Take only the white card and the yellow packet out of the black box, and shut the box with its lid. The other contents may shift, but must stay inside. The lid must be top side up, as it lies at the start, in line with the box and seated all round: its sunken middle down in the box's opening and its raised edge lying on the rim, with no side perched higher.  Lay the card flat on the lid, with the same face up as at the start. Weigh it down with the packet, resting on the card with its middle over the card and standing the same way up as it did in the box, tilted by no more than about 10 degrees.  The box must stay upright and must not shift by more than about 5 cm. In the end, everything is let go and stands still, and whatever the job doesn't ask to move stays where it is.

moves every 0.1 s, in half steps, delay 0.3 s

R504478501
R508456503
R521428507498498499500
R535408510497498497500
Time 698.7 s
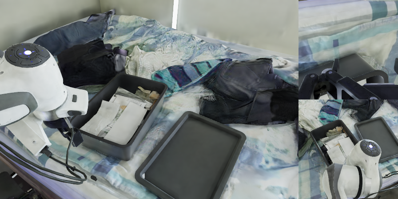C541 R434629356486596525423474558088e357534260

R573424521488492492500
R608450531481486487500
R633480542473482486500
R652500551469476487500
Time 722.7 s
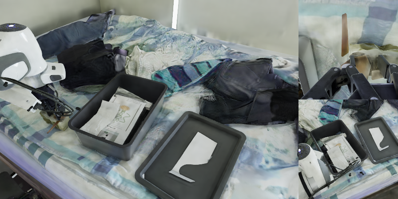C541 R412637387499600508410496543041e369529278

R504502499
R504502499
R504502499
R504502499
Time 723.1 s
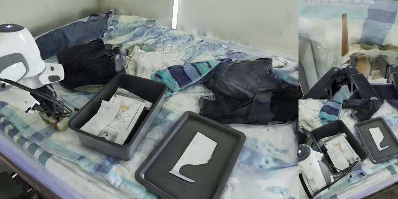C541 R412637386499600508410496543041e368529277

R504502499
R504502499
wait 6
R499500502499500502522
R499500502499500502522
R499500502499500502522
R499498502499500502515
R499494504502500501506
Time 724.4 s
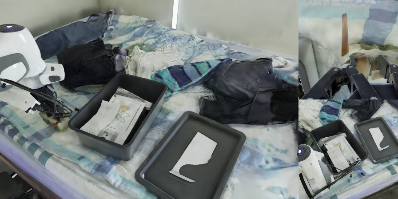C541 R412637386499600508410496543044e368529277

R499490504
R499490504
R499490504
R499492504
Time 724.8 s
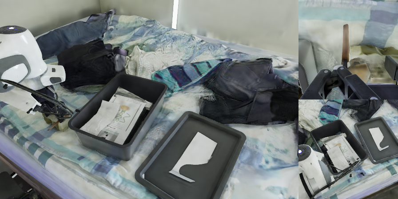C541 R412639385499600506410496543062e369529278

R497494501
R496496499
R496498499
R496474499
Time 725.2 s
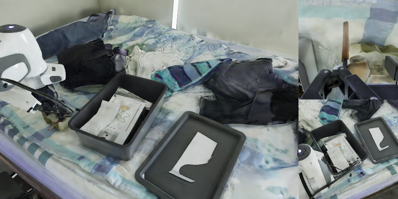C541 R412638386499600507410496543062e369529278

R496452499
R496424499
R496406499
R498398499
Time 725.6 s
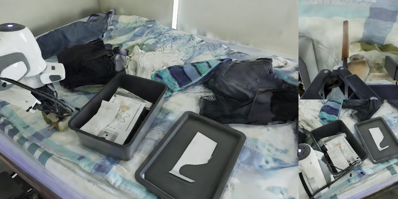C541 R412636386499600508410496543062e368529277

R499396497
R539418486502502501500
R579438473
R628470456504504501500
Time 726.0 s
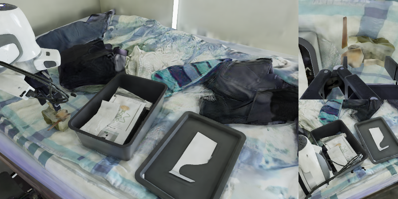C541 R412623386499600508410495543062e366530272

R661494446504506499500
R675508440504506499500
R679514444505506498500
R682518451507504498500
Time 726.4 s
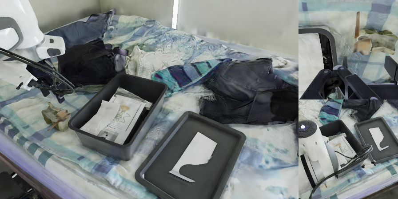C541 R423612382498599512411493545062e366531269

R685518456506504496500
R687520457505504498500
R686518459505504498500
R687518462507504498500
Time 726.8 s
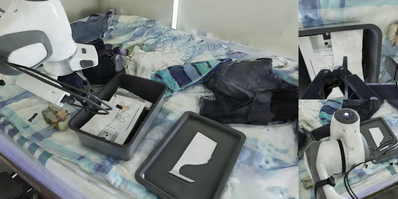C541 R448612370498599517413490548062e369530271

R691518463507506498500
R691522463507506498500
R693526462505506498500
R693534462503506497500
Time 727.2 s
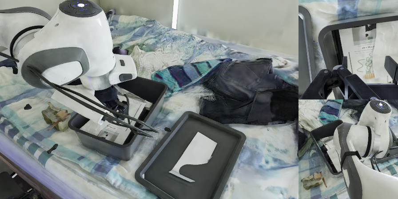C541 R473613361499598522414488550062e376529279

R692542461501504498500
R685554461500504500494
R681562461500502500494
R676572462500502500492
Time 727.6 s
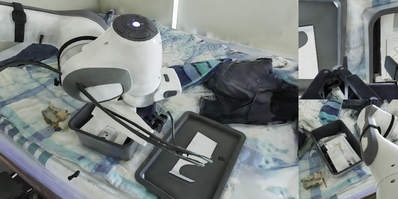C541 R499615353500596528416485553062e388530291

R673578461500502500500
R670582462500502500492
R670584462500502500500
R664582466502502501493
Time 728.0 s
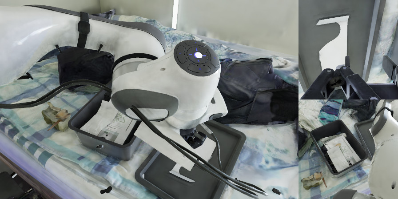C541 R522621345502595532418483555054e404537306

R660582467
R636572475502500501495
R617562481
R578546495
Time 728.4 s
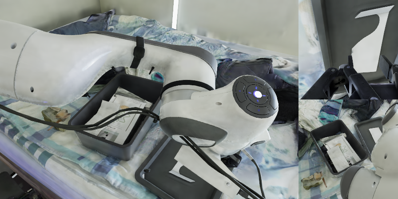C541 R544630337503594535420481557045e422550312

R549530504
R530520512
R518514515
R512514513
